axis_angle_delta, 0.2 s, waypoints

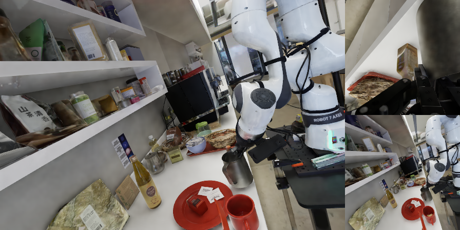R 333 87 125, 39 -49 -78, 79 62 0, 8. Camera 250 782 531, 40 -89 -19, -87 -31 -37

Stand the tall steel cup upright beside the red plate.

position: 0.5 -0.1 -1.6; rotation: -0.76 -0.61 -0.22 1.3; gripper: 0.0
